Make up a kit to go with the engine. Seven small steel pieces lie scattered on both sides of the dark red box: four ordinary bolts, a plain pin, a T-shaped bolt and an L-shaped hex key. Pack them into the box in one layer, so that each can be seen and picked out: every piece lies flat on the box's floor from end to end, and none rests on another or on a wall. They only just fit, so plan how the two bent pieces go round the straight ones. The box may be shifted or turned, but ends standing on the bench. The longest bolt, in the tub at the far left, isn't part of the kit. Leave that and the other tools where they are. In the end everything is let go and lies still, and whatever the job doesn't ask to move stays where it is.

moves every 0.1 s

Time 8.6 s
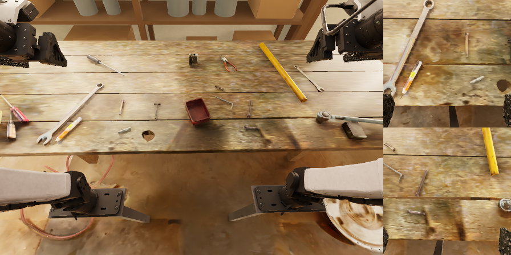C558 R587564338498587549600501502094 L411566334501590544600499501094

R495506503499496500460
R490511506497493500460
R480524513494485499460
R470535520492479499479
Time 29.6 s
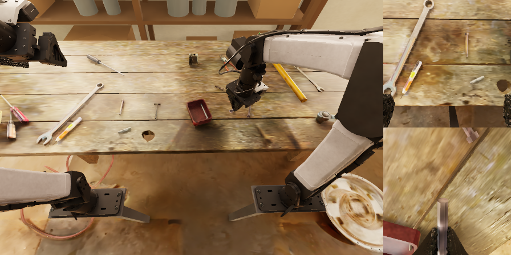C558 R540621343498600504564504423010 L411566334501590544600499501094

R442490508495419495490
R445494510497425496490
R449496511498430497490
R460502508498439498490
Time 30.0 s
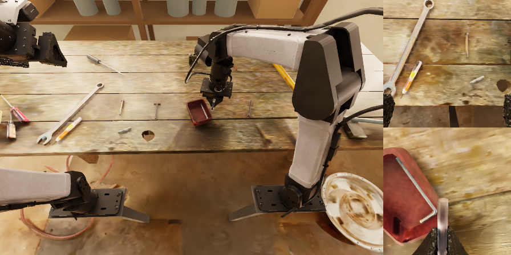C558 R521622349499600501599502484010 L411566334501590544600499501094

R467505507498447498490
R480509503499460498490
R488510500499469498490
R495505499500480499490
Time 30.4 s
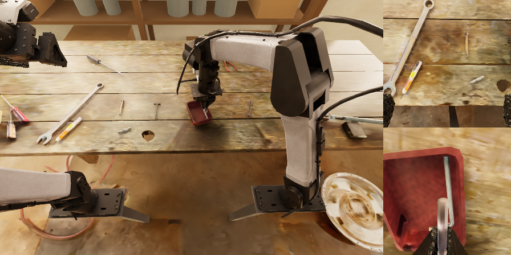C558 R515627350500600498598500521010 L411566334501590544600499501094

R496502501501487500490
R497500501501492500490
R497500501501494500490
R498500500501495500490
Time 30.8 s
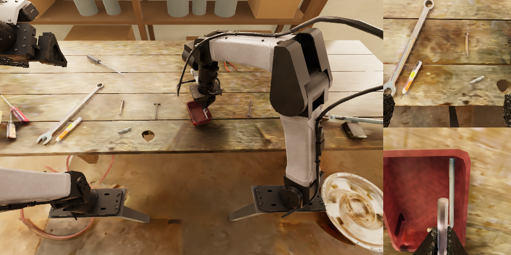C558 R515627350500600498596500526010 L411566334501590544600499501094

R498500500501496500490
R498499500501497500490
R497498501501497500490
R497498501501497500490
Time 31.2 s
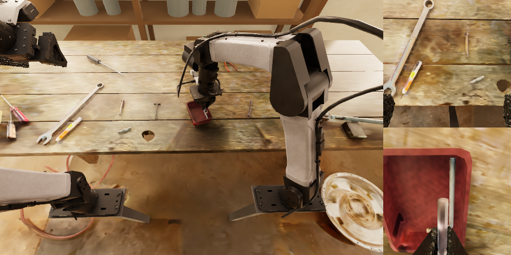C558 R515628350500600498596500528010 L411566334501590544600499501094

R497498501
R498498502
R498498502
R499498502
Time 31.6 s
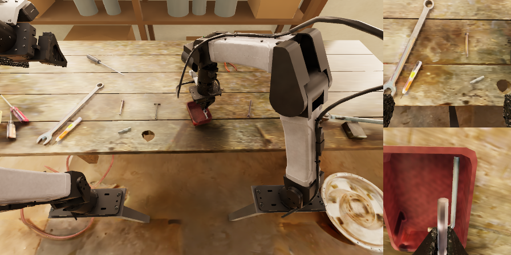C558 R514628349500600498595500530010 L411566334501590544600499501094

R499498502
R499498502
R499498502
hold
hold
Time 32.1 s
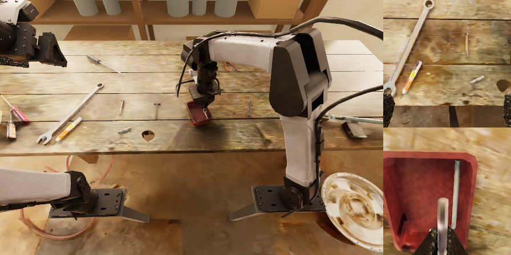C558 R514627350500600499595500530010 L411566334501590544600499501094

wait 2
R501504498500498499490
R501508498500496499490
R501514498500496499490
R501519498500497499490
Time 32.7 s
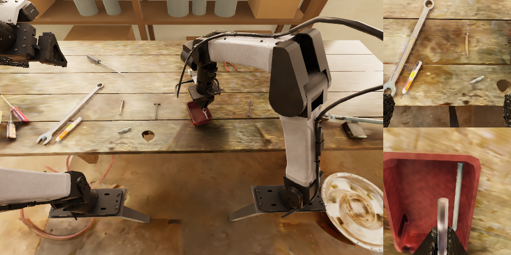C558 R513628350499600500595501532010 L411566334501590544600499501094

R502518497
R503518497
R502516498
R502515498
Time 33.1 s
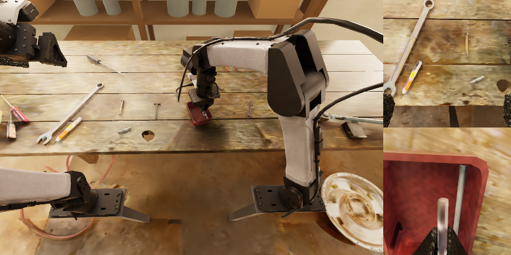C558 R513631350500600499595500533010 L411566334501590544600499501094

R502515498
R502515498
R503516498
R503515497
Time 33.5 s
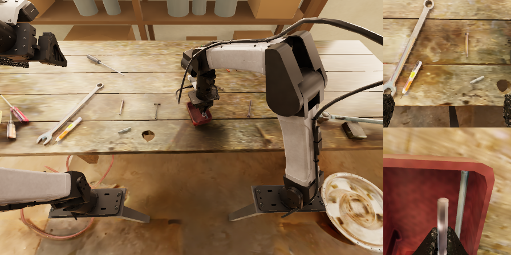C558 R513634350500600499594500533010 L411566334501590544600499501094

R503512497
R503509497
R503507497
R503507497
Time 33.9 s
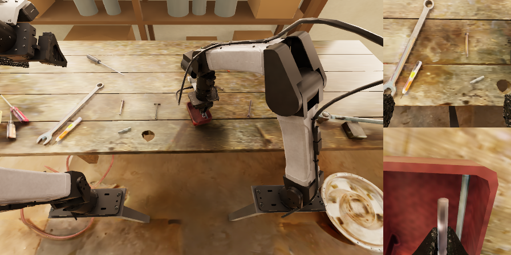C558 R513635350500600500594501533010 L411566334501590544600499501094

R503506496
R503505497
R502503499
hold
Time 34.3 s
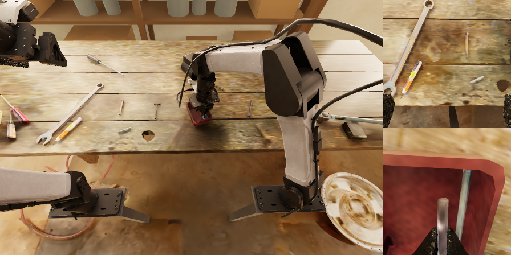C558 R514637349500600499594500533010 L411566334501590544600499501094

hold
hold
hold
hold
R500500500500500500514 L506505502499501500460
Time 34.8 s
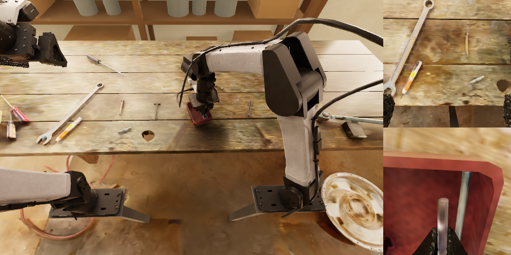C558 R514637349500600499594500533011 L411566334501590544600499501085

R501500499500500500505 L511510504498502500460
R501497499 L523523509495503500460
R501494499 L531534514492503500480
R500487500 L540545520490502501490
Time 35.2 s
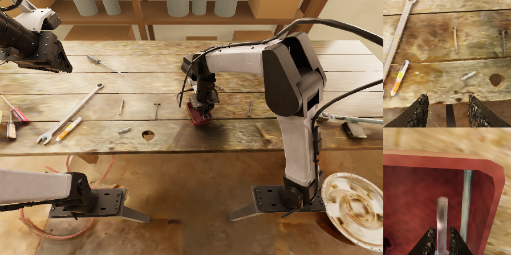C558 R514637349501600499594500533015 L420573336505592538600498493036

R501482499 L544552525489501502500
R501470499 L546556527489499503500
R501457499 L545557527490497503500
R515446503500505501500 L544556527491495503500
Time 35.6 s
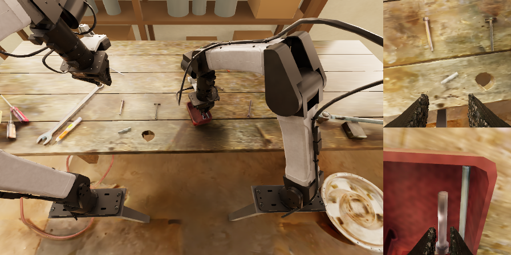C558 R514634350501600498594499533015 L437590342505597524599498487036

R532441504500510501500 L544557527491493503500
R557449505500518501500 L544558526490492503500
R574456509501525501500 L544561524490492503500
R583470508501529501520 L540556522491491503500
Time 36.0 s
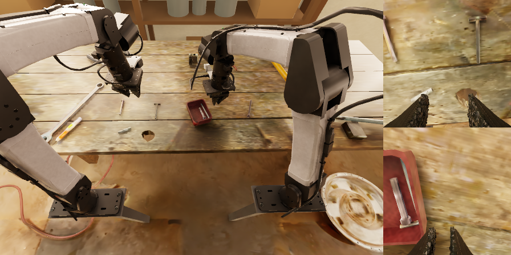C558 R530624354500600499598500518019 L453611348502600509599499489036

R583484505500531500520 L537548523493491502500
R573494504500529500511 L531538522496491501500
R564498507502527501500 L526534518496492501500
R549501510505523502500 L518529512496492500500
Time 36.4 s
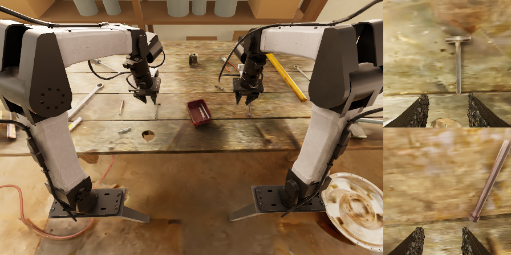C558 R555627354502600493599497488034 L462625354500600502600500495036

R540502512507521502500 L514526507496493500500
R526503511507516502500 L508518504497494500500
R517503511507512502500 L506511502498496500500
R508499510507508502500 L506506502
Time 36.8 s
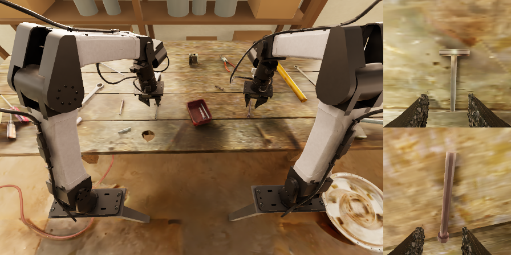C558 R564632355501600494597497475034 L464630355499600500600501500036

R504497508506506502500 L505503501
R502494507505505501500 L505503500
R501492506505504501500 L504504499
R502491505504504501500 L504504499
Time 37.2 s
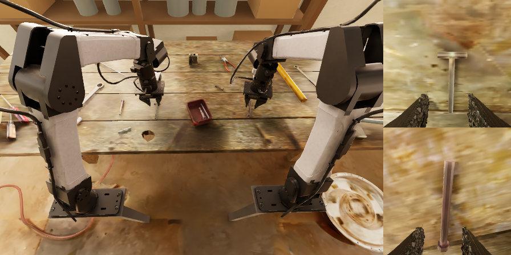C558 R564633356501600496596498474034 L464630356499600501600501501036

R502491504503504501500 L503503498
R502490503503504501500 L502502498
R502490503503504501500 L500500498
R502490503503503501500 L499500498
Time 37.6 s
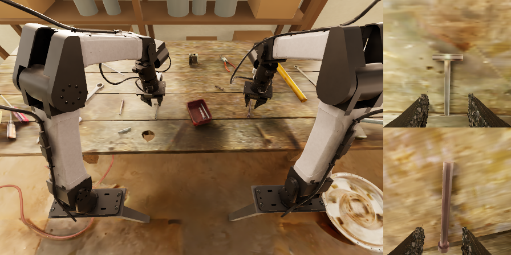C558 R564633356501600496596498472034 L465631356500600500600500501036

R501491503503502501500 L499500497
R500491502503501501500 L499500497
R499494502 L499500497
R499497501 L498500497
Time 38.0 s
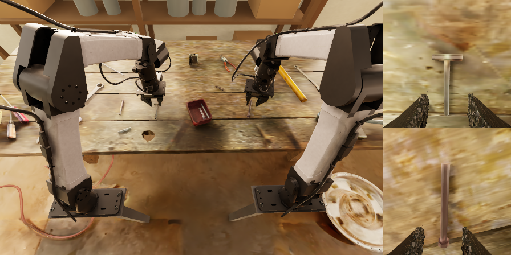C558 R565631357500600499596499471034 L465631356500600500600500501036

L498500498
L499500498
L499500498
hold
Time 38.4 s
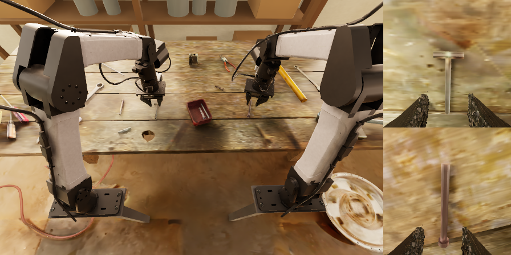C558 R565631357500600499596499471034 L465631356500600499600500501036

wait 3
L500503500
L500507499
L500512499
L500517498
L500521498
L500524499
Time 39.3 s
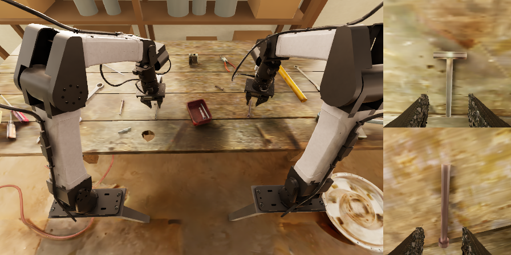C558 R564631357500600499596500471034 L465633355499600498600501501036

L500522500
L501519501
L501514501
L501512502
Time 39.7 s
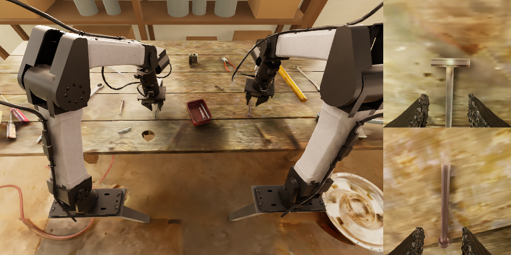C558 R564631357500600499596500471034 L465636355499600498600501501036

L500510501
L500510500
L500510499
L499510499
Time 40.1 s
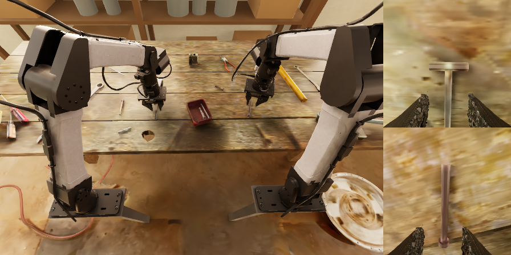C558 R564631357500600499596500471034 L465637355499600499600501501036

L499508499
L500504500
L500503500
L500503500
L500503499500500500465
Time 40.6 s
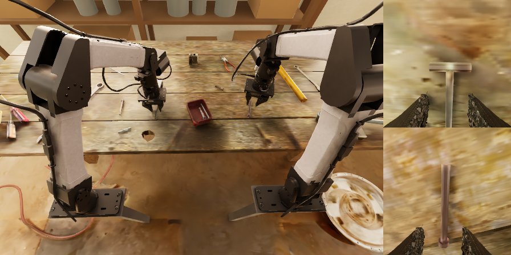C558 R564631357500600499596500471034 L465638355500600499600500501025

L500503499500500500465
L499503499500500501486
L499503499
L499503498
L499503498
L499495498
L499487498
L502468498500498500496
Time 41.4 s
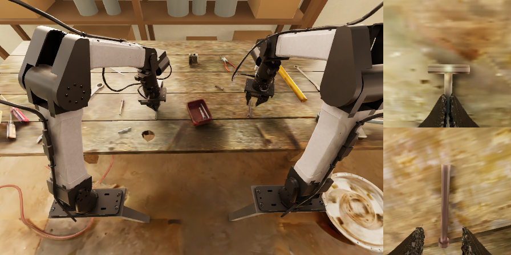C558 R564631357500600499596500471034 L465638355500600499600500501005

L505449499500495500496
L527437499500492500496
L548432499502489499496
L565448492500488500496
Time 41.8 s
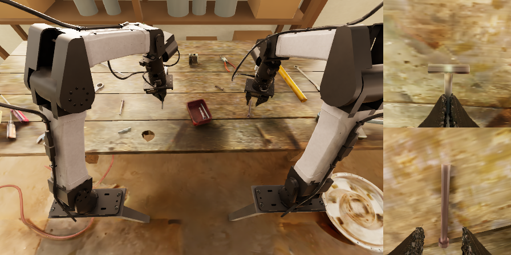C558 R564631357500600499596500471034 L476622358502600504600498506005

L569471484496487502496
L561492482493485504496
L553500484493483504496
L540502487496483502496
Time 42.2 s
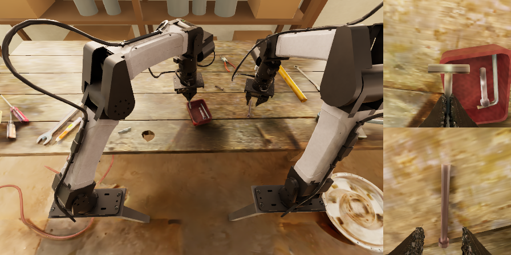C558 R564631357500600499596500471034 L501622355502600502599498515005

L532503489499484499496
L516506490499486500496
L509508496499488500496
L504506501500491500496
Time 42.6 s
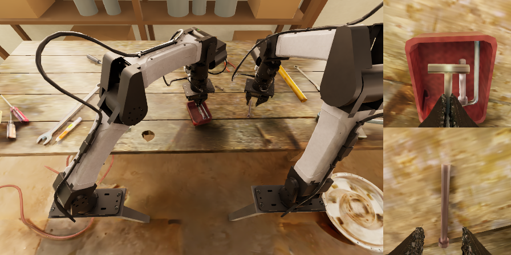C558 R564631357500600499596500471034 L508626352501600500597499526005

L502505504500494500496
L501500504500497499496
L501496503
L501494504
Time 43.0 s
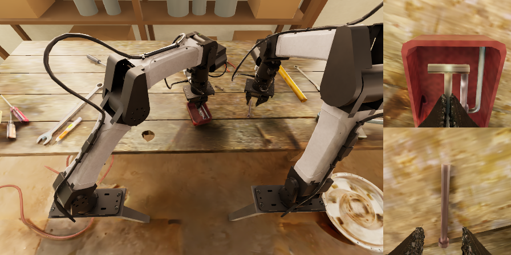C558 R564631357500600499596500471034 L508629352500600499596501529005

L501493504
L501492504
L501493504
L501493504
L501493503
L501494502
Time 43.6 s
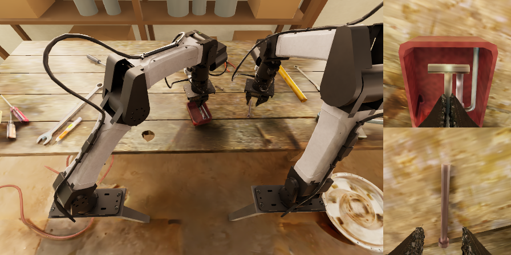C558 R564631357500600499596500471034 L509628352501600500596499529005

L499497500
L499498499
L498500498
L498500498
L498500498
L498500498
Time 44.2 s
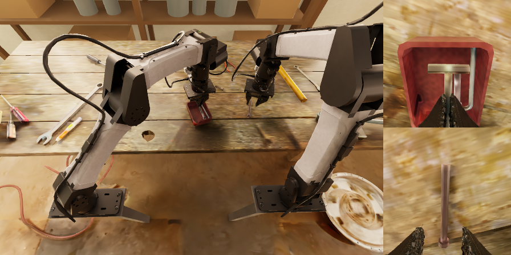C558 R564631357500600499596500471034 L509627353502600501596498529005

L498500498
L498500499
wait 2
L498503500499499501496
L496506501499499502496
L497512501
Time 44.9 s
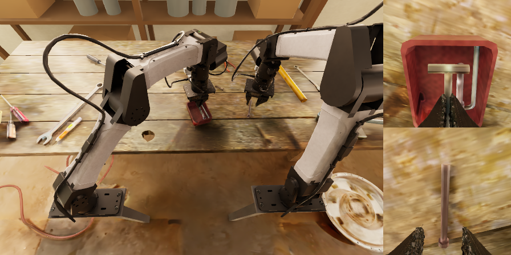C558 R564631357500600499596500471034 L509627352501600500596499530005

L498518502
L498523502
L499525502
L501521505
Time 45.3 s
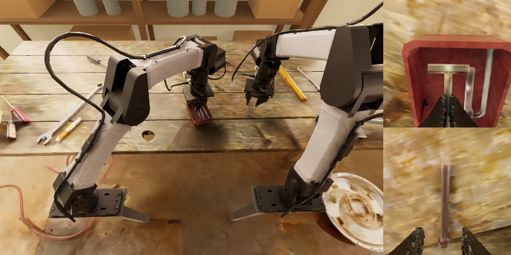C558 R564631357500600499596500471034 L507632351498600497595502530005

L503518506
L504515507
L503513507
L503509507
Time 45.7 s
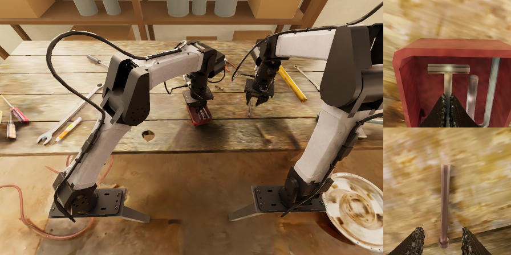C558 R564631357500600499596500471034 L507635351499600498595502530005

L502507508
L501507508
L500507509
L501507509
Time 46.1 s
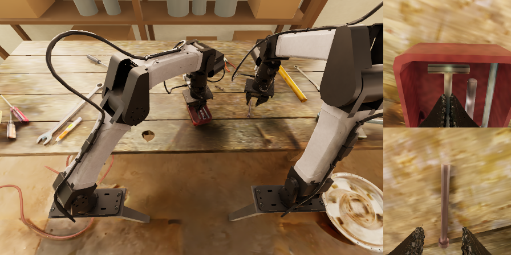C558 R564631357500600499596499471034 L507635352499600498595502530005

L501507509
L502506508
L503504508
L504503508
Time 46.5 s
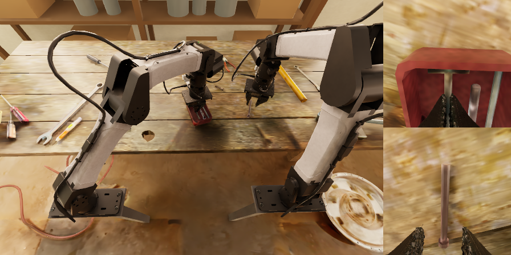C558 R564631357500600499596499471034 L506636352498600497595502531005

L504503508
L504503508
L504503507
L503503506
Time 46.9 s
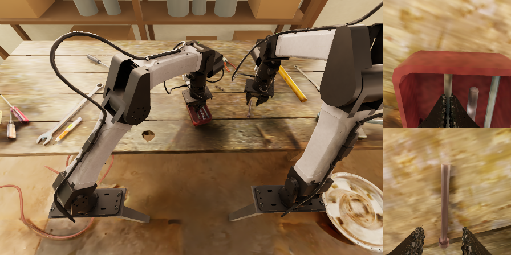C558 R564631357500600499596499471034 L507636353499600498595502531005

L503502505
L503500504
L502500503
L502500503
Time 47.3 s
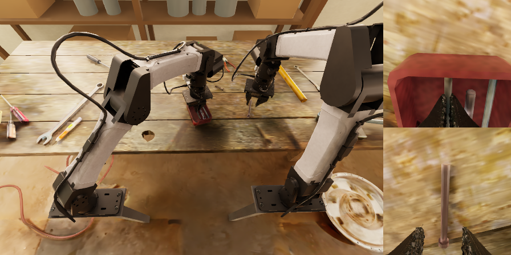C558 R564631357500600499596499471034 L507636353500600498595501531005

L501500502
hold
hold
hold
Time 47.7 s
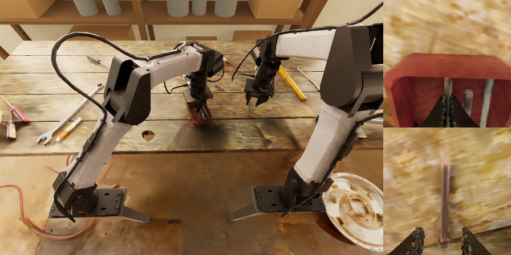C558 R564631357500600499596499471034 L508636354500600499595500530005

hold
hold
L501500500
L504500501
L506500502
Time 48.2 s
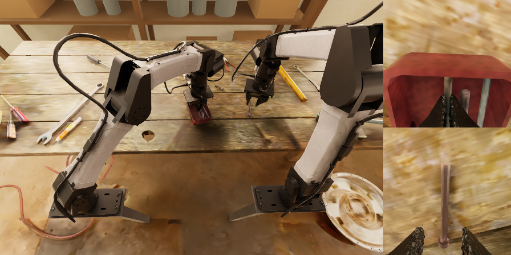C558 R564631357500600499596499471034 L509636355502600500595498530005

L507500501
L504500497498500503496
L503500494497500503496
L499501491496500504496
